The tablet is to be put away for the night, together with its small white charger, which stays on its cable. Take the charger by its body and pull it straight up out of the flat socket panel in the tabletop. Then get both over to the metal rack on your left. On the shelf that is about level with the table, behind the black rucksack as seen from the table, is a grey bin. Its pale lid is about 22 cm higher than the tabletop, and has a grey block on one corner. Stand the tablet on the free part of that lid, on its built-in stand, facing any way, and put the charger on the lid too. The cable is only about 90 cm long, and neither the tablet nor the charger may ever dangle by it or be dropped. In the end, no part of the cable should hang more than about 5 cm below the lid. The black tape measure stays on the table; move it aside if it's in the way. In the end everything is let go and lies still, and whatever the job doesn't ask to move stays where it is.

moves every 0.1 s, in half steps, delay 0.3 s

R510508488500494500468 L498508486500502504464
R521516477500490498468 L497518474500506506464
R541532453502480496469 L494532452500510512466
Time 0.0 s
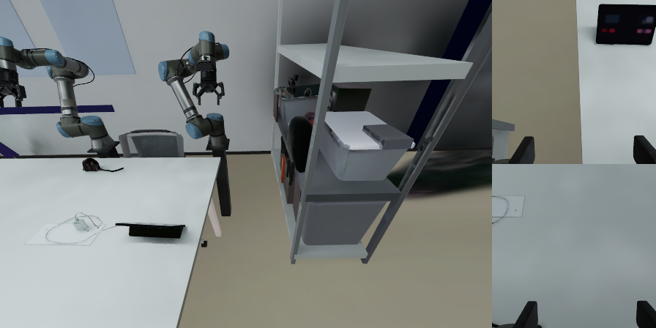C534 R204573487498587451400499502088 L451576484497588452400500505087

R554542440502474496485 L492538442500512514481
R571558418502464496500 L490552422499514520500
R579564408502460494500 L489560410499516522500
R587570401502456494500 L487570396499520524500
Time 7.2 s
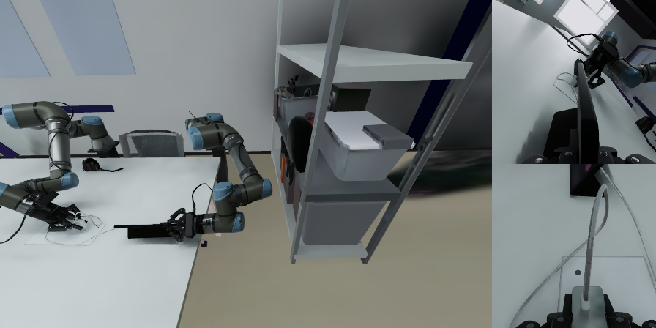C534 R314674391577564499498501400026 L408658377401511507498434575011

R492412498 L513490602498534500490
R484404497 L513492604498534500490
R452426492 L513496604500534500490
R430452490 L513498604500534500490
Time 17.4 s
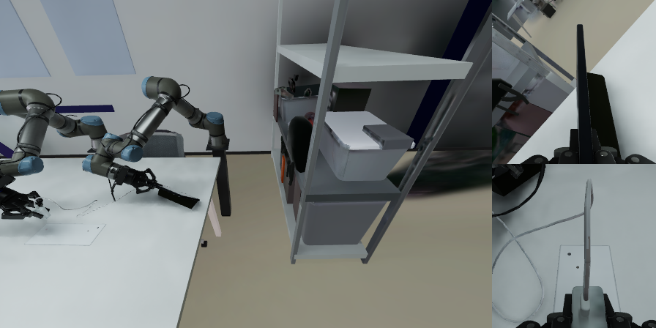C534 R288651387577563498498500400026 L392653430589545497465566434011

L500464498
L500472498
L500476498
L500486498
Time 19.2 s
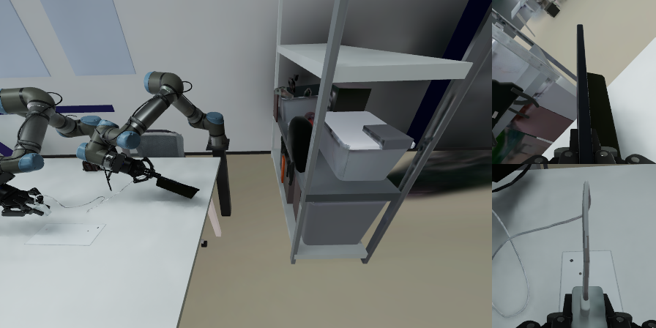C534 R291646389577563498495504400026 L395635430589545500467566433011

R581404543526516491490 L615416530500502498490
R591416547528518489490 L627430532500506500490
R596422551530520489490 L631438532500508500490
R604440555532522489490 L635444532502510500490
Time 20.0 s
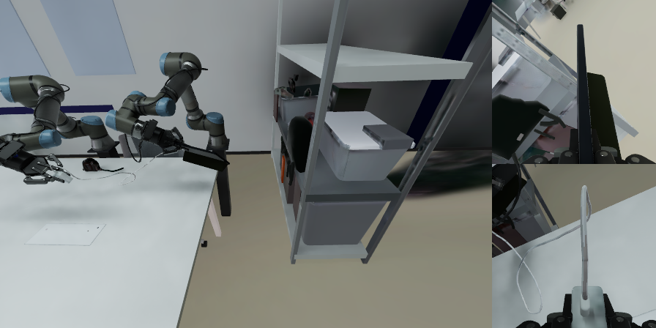C534 R319616403584554499475536410026 L435605440589545499466566433011

R616490564540520487490 L632456550502510500490
R616492562540520487490 L632462558500508500490
R616496562542520487490 L630464562500508500490
R616496562542518489490 L628472570500506500490
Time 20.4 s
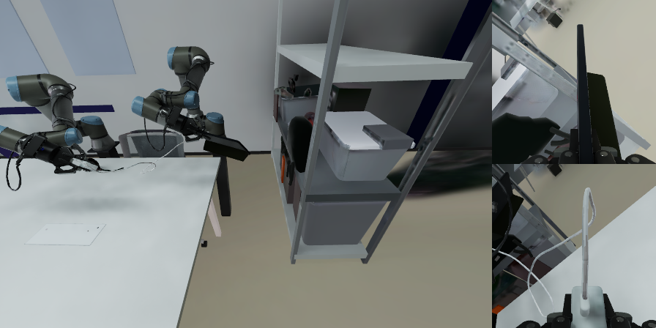C534 R340611415588547499468559426026 L460595447589545493462566435011

R616496562542518487490 L626476574502508500490
R616494562542518487490 L624482580
R618492562542516487490 L621484584500506500490
R616492562542514487490 L617488590500506500490
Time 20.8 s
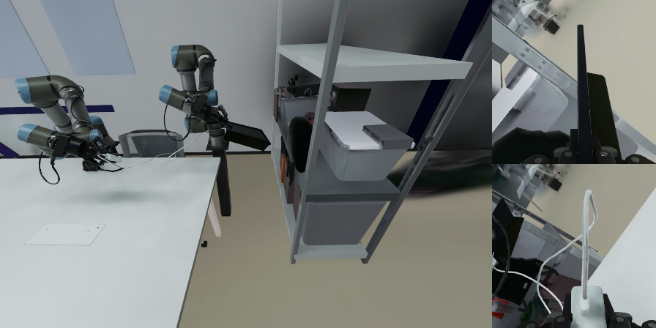C534 R361609426592540500465578448026 L484589459589545489459566437011

R616492560542514487490 L615492592500506500490
R616492560542514487490 L611496596
R618492562544514489490 L611500598500504500490
R618492562544512489490 L607502601
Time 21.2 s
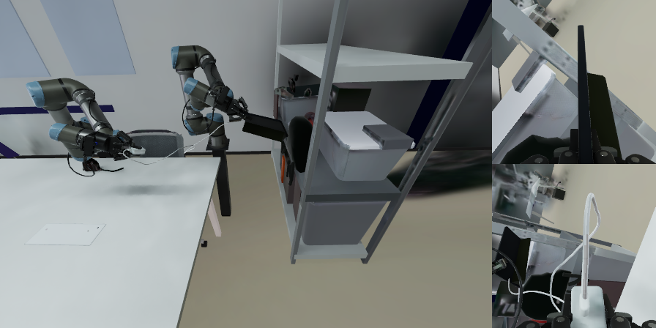C534 R381607437595533500468591475026 L506585474588545486456566439011

R616492562544510487490 L607502603500504500490
R612492560542510487490 L605502601500504500490
R608494559540510487490 L607502601
R596494553536508489490 L597502593500504500490
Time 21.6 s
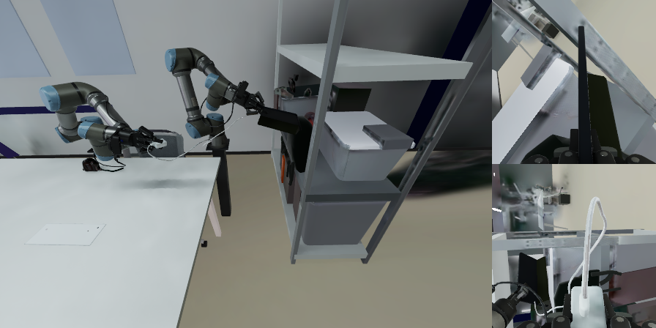C534 R403605448597526500474597503026 L526585493588545484455566440011

R587496547532506491490 L589502585
R569496536526504493490 L570502566
R559498532522504495490 L560502556500502500490
R541500521516504497490 L541502537
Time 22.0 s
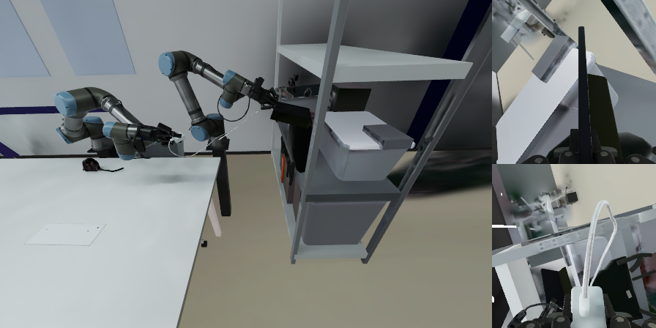C534 R421603458598518499483594529026 L545585511587545482454566441011

R533502519512502496490 L531502529
R518504509 L516502512
R510504506 L508500504
R502504502
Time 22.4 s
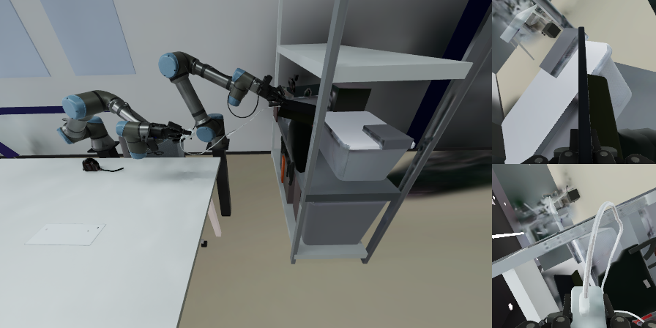C534 R431601463599515499487590541026 L555585521587545481453566441011

R502504502
R502504502
R502504502
hold
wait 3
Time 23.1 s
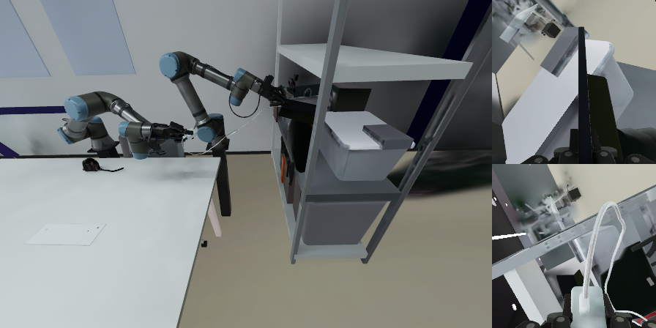C534 R432602463599514499488590543026 L556585522587545481453566441011

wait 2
R506500502 L516502501500498500490
R512500504 L532504501500494500490
R524500509 L564508502500486500490
R532500511 L584510501500482500490
R544500515 L614514502500476500490
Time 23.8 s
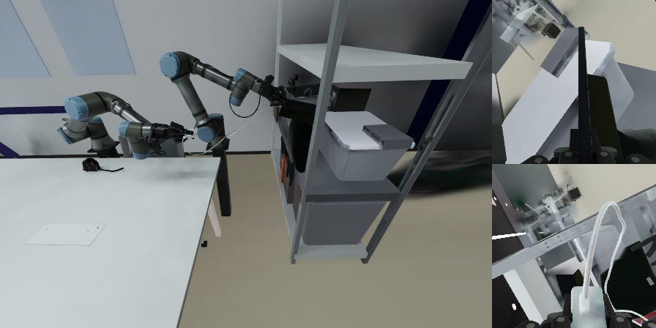C534 R433602464599514499488590543026 L558585522587545482454566441011

R549500520 L628516502500472500490
R559502524 L640516502500468500490
R565502526 L640516502500470500490
R567502524 L640518500500470502490
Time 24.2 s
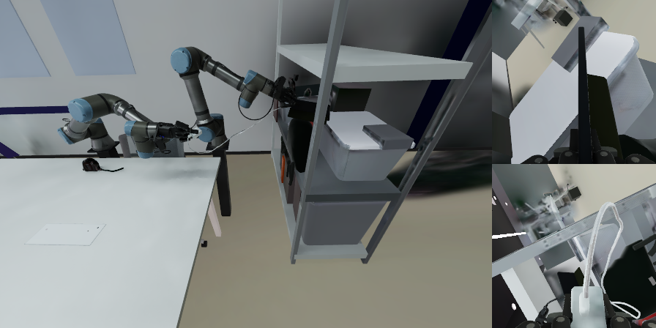C534 R439602466599514499488590543026 L574587522589545492461566436011

R563500524 L636520498500472502490
R555500522 L632522496500472502490
R551500520 L630522496502474500490
R546502515 L626524492502476500490
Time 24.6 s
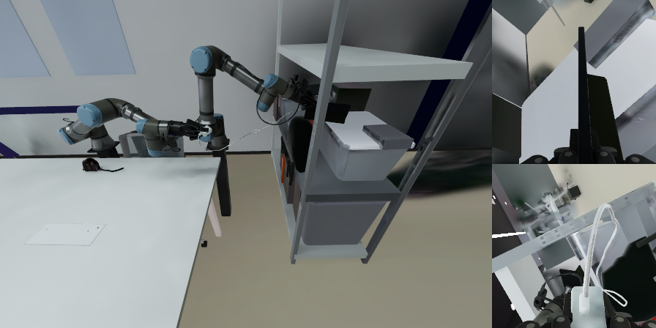C534 R451602471599514499488590543026 L600589522589545509474566429011

R540502513 L622524490500478500490
R532502511 L617524486500478502490
R526500509 L615520486500480502490
R520502507 L609516483502482500490
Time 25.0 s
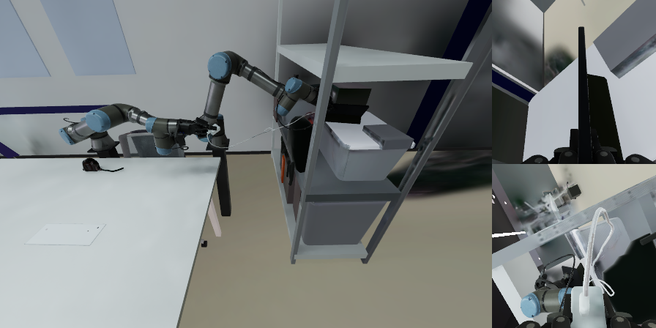C534 R460602474599514499488590543026 L624593521586545524486566426011

R516502506 L605514485500482500490
R508502502 L601512483500482500490
L599510483500484502490
L595508481500486502490
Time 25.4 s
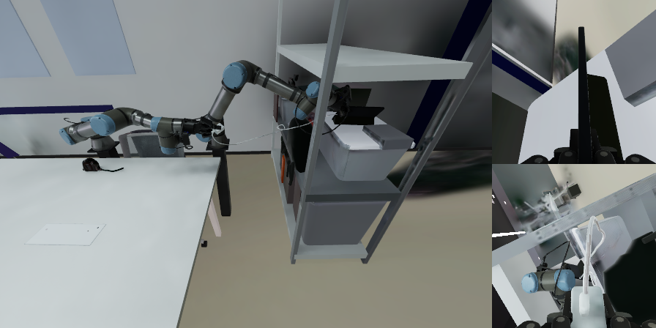C534 R465602476599514499488590543026 L645596518583545534495566425011

L591508483500486502490
L577510484500486500490
L562514490502488500490
L536520495502494500490
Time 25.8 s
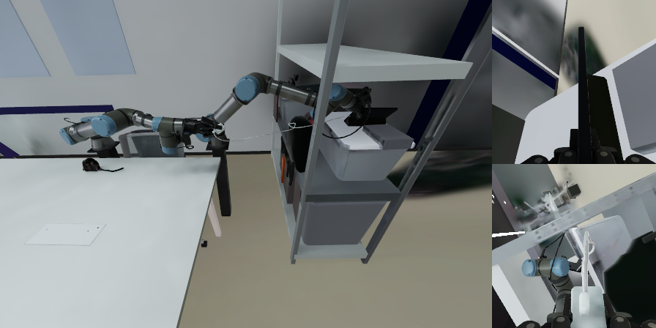C534 R465602477599514499488590543026 L663597514579546542502565424011

L518524499
L502526500
L502526502
L500518502
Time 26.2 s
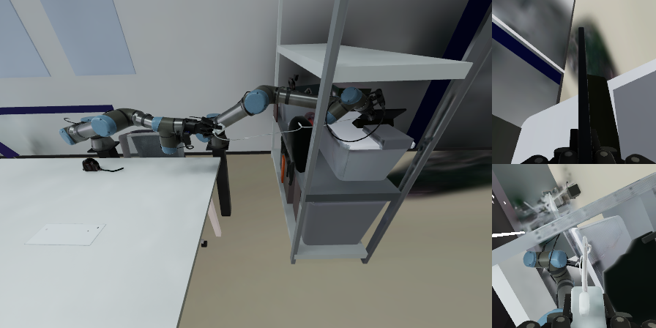C534 R465602477599514499488590543026 L673599512576545547507566425011

L500514502
L500510502
L500510502
L500508502
